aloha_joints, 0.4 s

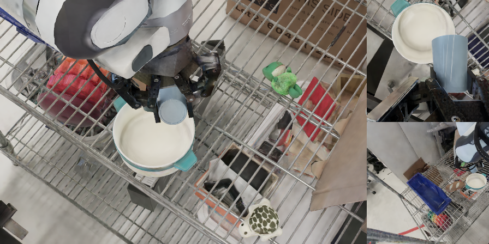R joints 40 34 -40 -112 14 133 128, 596 -10 159, -8 -19 -98, 72 -69 8, 41. Camera 323 -244 912, 32 26 -91, 62 -78 0
[0.697, 0.602, -0.690, -1.962, 0.247, 2.324, 2.236, 0.46]

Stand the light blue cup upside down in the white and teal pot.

[0.746, 0.888, -0.694, -1.538, 0.089, 1.831, 2.378, 0.01]
